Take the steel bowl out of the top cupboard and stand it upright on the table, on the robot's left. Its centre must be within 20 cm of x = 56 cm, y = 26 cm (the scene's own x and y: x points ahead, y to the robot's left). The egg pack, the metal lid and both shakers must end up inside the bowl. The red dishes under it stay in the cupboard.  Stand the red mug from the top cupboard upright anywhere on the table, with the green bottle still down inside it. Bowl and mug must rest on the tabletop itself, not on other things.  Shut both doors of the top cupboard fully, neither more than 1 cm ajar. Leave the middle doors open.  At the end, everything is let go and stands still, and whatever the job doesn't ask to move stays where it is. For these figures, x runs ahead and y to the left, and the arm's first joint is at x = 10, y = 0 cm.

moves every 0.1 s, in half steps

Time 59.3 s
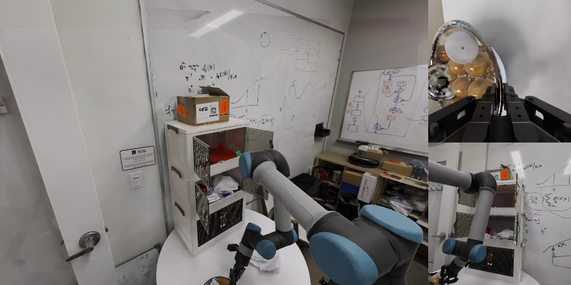C517 R517735400458580457556561557009

R500506500
R502508499
R500508500
R500506500
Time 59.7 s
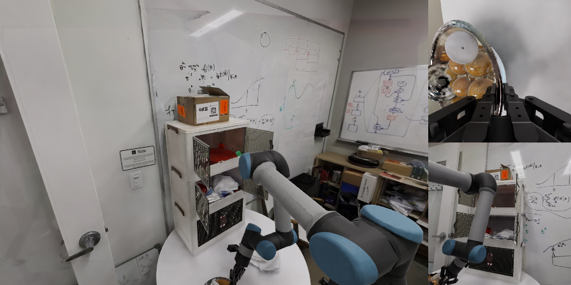C517 R517736400458580456556561557009

R500506500
R500506500
R500506500
R500506500
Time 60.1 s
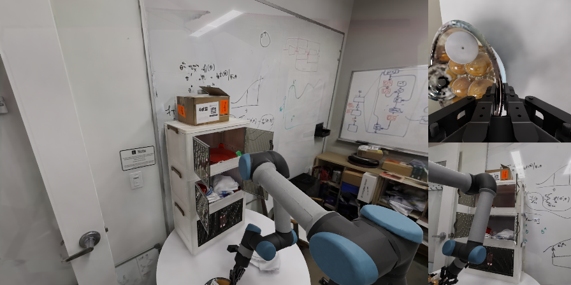C517 R517737400458580456556561557009

R500506500
R500506500
R500506500
R500506500
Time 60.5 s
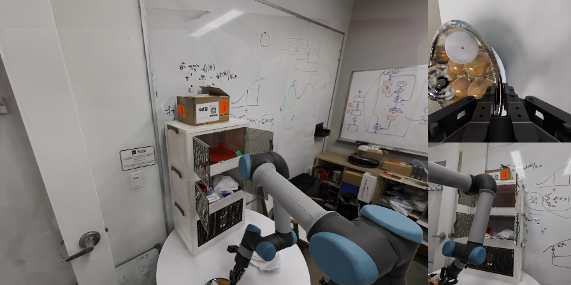C517 R517738400458580457556561557009

R500500500
R500500500
R500498500
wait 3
R500498500500500500540
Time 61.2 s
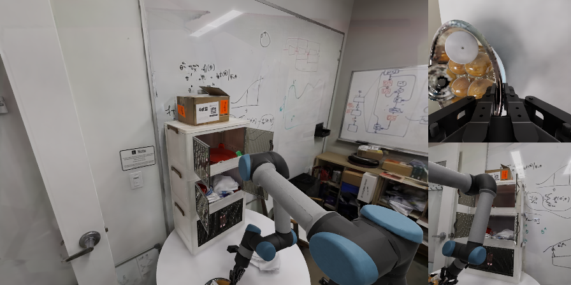C517 R517738400458579456556561557009

R501498502500500500540
R502494503500500500540
R504492505500500500540
R514474515500500500540
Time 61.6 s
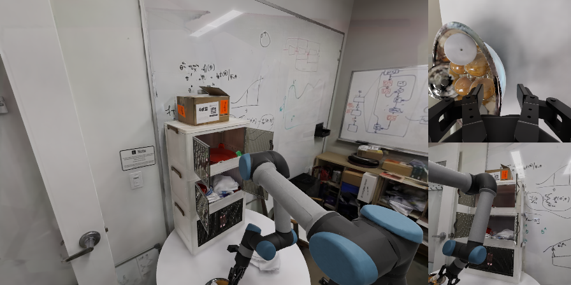C517 R518737400458579456556561557053

R522458523500500500538
R523432538504500502526
R519420546507500502513
R502402553512500506500
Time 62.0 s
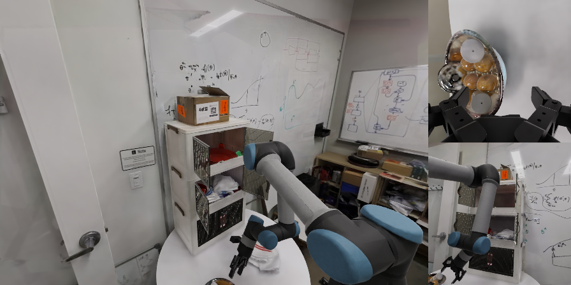C517 R521725407457580458555560558085

R490394557515502506500
R480386557519502508500
R480386557518504507500
R482384556517504510500
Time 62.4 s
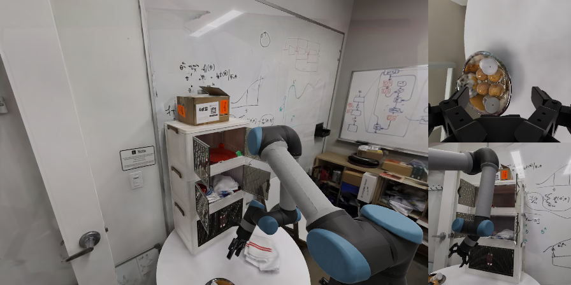C517 R518705417453582467553556564085

R483384555517504510500
R485382554518504511500
R485382554518506511500
R487382552518508514500
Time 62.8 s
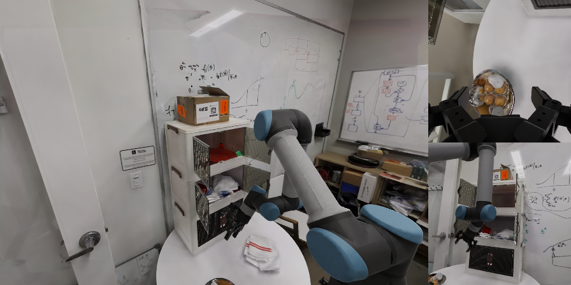C517 R515684426447582478552552568085

R487382552518508514500
R487382552521506514500
R488382554521506514500
R489382553523508518500
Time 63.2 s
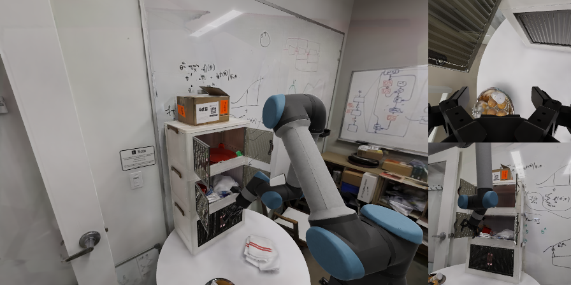C517 R513662436439578490550548572085

R489382553523508518500
R487382552526506518500
R485382554528506517500
R485382556530506517500
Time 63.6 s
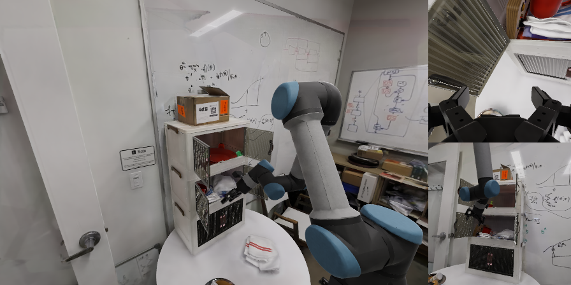C517 R510641445430571505548541578085

R485382556533506518500
R483384558535502517500
R481386559536502518500
R478386564538500517500
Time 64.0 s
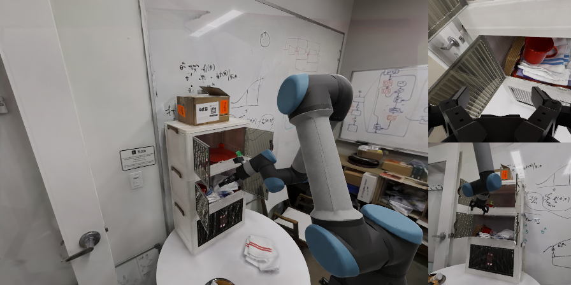C517 R507621455423561521546529584085

R477388567538500517500
R474390569541496515500
R473390570541496515500
R470394570540494513500
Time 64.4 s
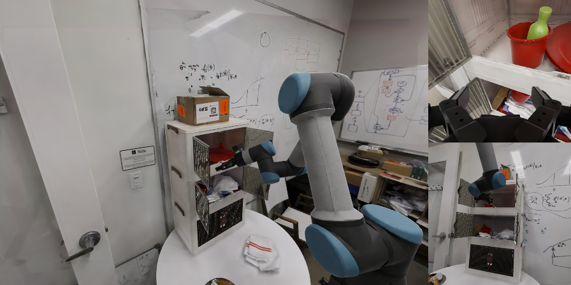C517 R502601468418546533542511590085

R469400568540494513500
R471420559533492511500
R476436548526494508500
R486468528514496505500
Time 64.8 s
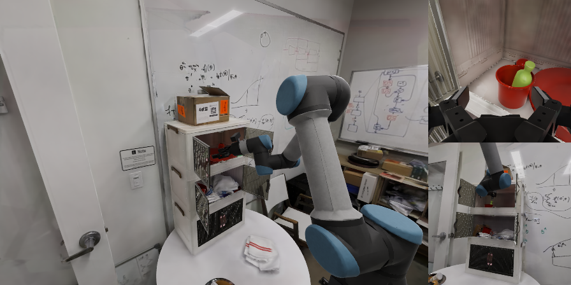C517 R497586478414534537538496592085

R494488512507498502500
hold
hold
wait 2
R499520518495504496500
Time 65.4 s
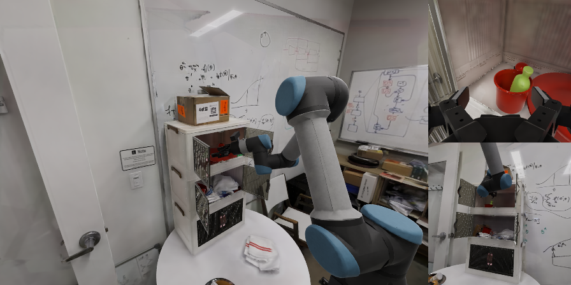C517 R497586479413533537538495592085

R494560549486510491500
R490576560482512489500
R493552538488508494500
R497516510
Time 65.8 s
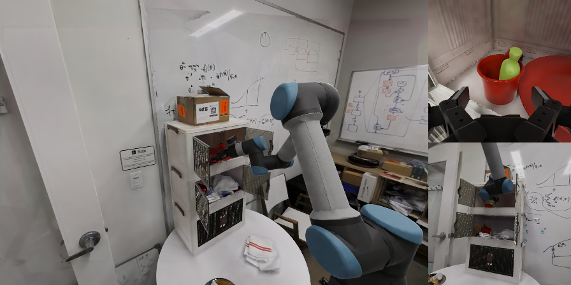C517 R495596487417540539543500590085

hold
hold
hold
R489506506
R480512510
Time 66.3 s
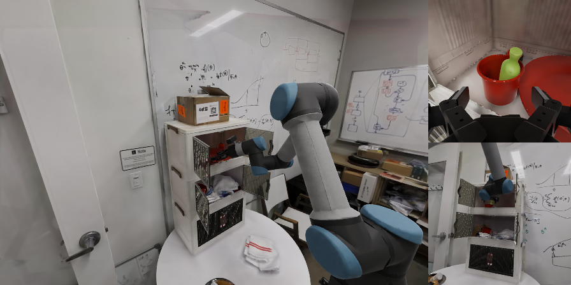C517 R495596487417540539543500590085

R472516513500502500500
R479512508
R479510508
R477510510500502500500
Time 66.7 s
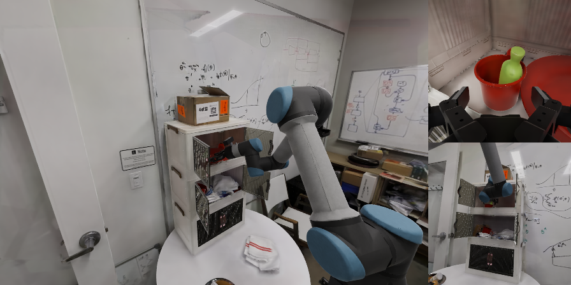C517 R490598489418540540544500590085

R472512513
R474512512
R482508509500502500500
R483508508
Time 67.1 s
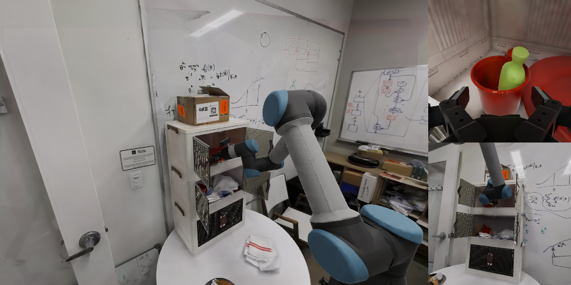C517 R486600491418540541545500589085

R483508508500504500500
R482510509
R483508508
R485506506
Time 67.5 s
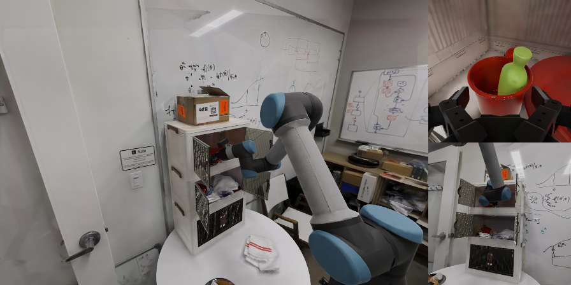C517 R484602493419540542546500589085

R486506505500502500500
R486506505
R491506504
R491504504
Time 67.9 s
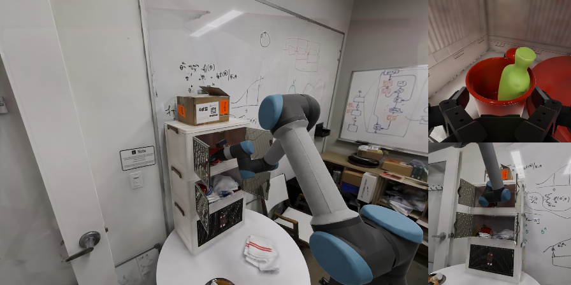C517 R482603493419541543547500588085

R492504503500502500500
R491504504
R492504503
R492504503
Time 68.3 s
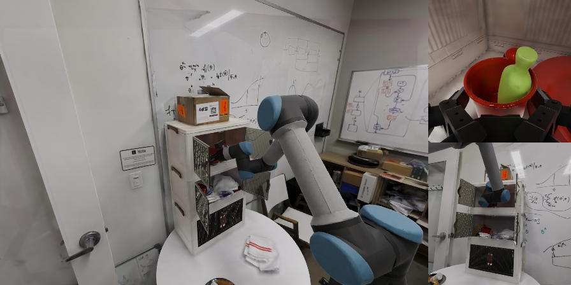C517 R480604494420541544548500588085

R492502503500502500500
R494504505
R495502504
R494502502
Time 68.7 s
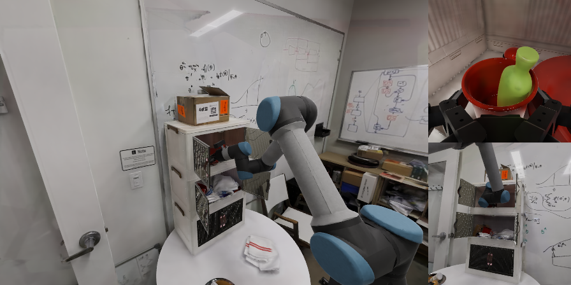C517 R479604495420541544549500587085

R494502502
R494502502
R495504504
R494502502500502500500
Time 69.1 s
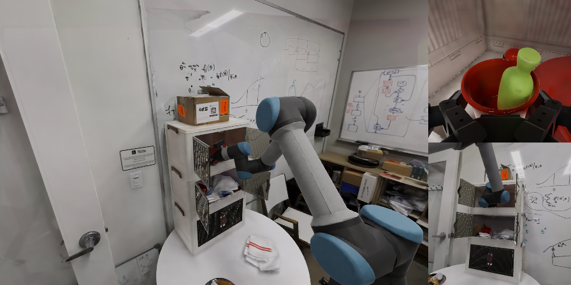C517 R479604495420541544549500587085

R494504502
R494502502
R494504502
R494502502
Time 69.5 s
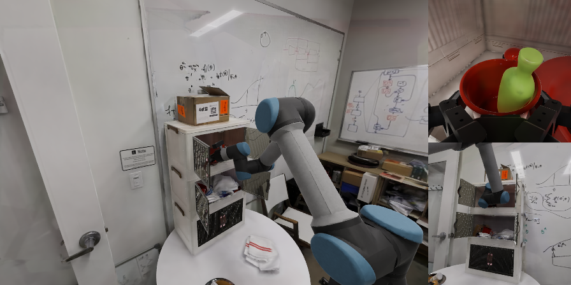C517 R478605496420541545549500587085

hold
hold
hold
hold
R500500500500502500460
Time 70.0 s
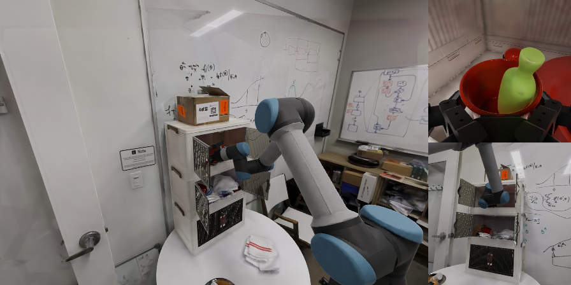C517 R477605496420541545549500587084

R500500500500502500460
R500500500500500500460
R500500500500500500460
R500500500500500500460
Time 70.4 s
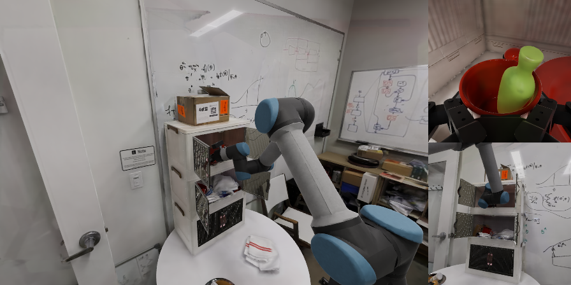C517 R477605496421540545550500587078

R503500500500500500460
hold
hold
hold
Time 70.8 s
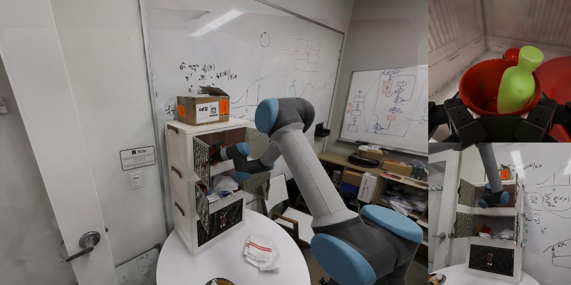C517 R477605496420540545549500587078

hold
R499476498504504505490
R499450496507508510490
R512426489512514516490
R524420482513518518490
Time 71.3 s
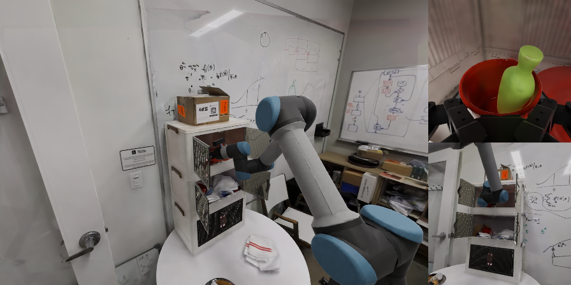C517 R479597495421533552555500584078

R534424479513520518490
R536430478512520516490
R524456485507512510490
R510478493504504505490
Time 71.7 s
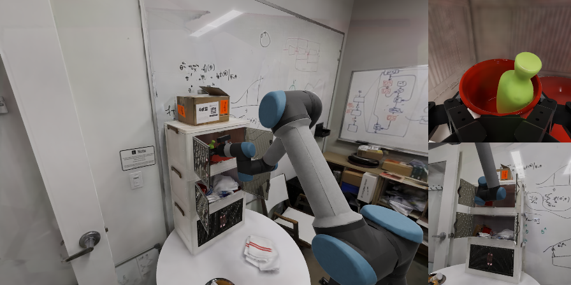C517 R484587491425524561563500578078

R499492498
R499492498
R500494500
R500494500
R500494500
R500494500
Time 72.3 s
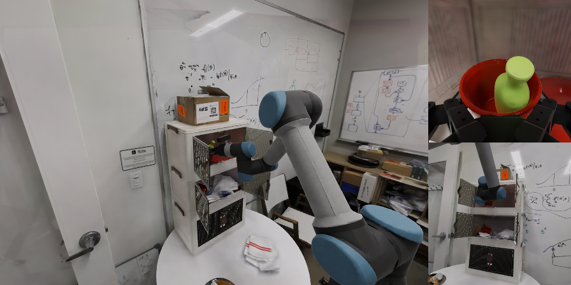C517 R484587491424523561563500578078

hold
hold
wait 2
R507498492500498500490
R528492464500490497490
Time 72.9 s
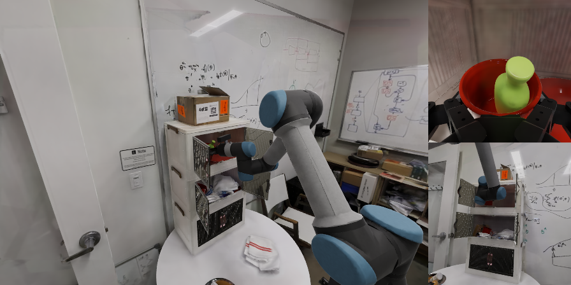C517 R485586490424523560562500579078

R556484424499480496490
R578474380499472496490
R590468346499466498490
R591464320500464503490
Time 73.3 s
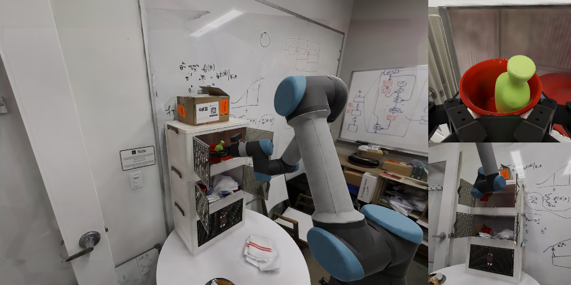C517 R498582468415525546547499588078

R582462312502466506490
R566464321502470509490
R549470351502476509490
R532482402500484507490
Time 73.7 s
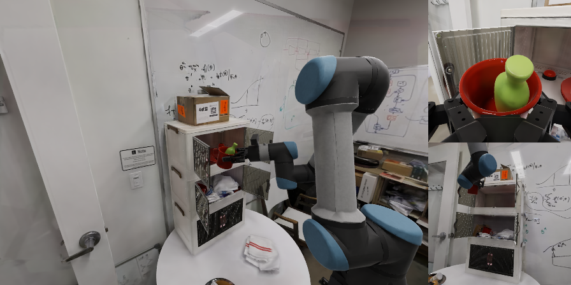C517 R510575438407520529530500595078

R514494455501494504490
R503500490
hold
hold
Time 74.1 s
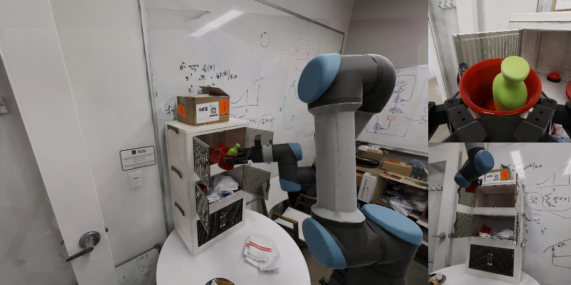C517 R511574434406518528529500596078

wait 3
R501508504499498498490
R499524518499498496490
R496548538500496493490
R493576558500496490490
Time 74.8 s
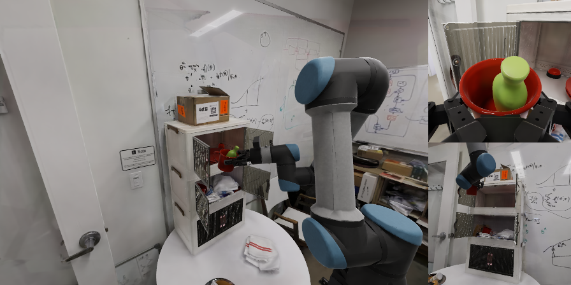C517 R511580439406521527527499596078

R494604572499492488490
R492634580500490487490
R494662582499488486490
R493688578499486486490
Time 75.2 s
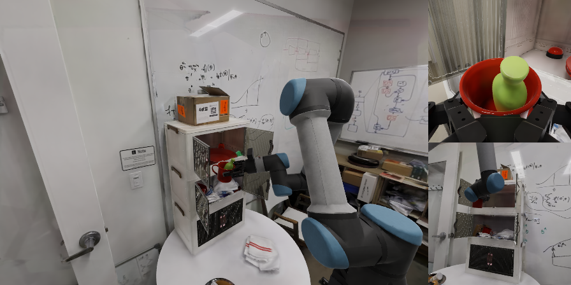C517 R509605453407529521521498598078

R495712566498482484490
R495732551499480486490
R498748531500478487490
R500760510499478488490
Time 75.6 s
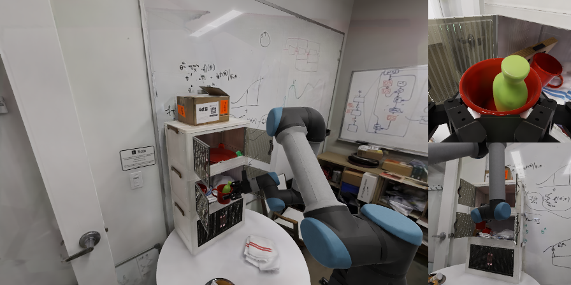C517 R508648461408538508508497600078

R502764486498478491490
R505762464497478492490
R507752440498476497490
R510736423498476497490
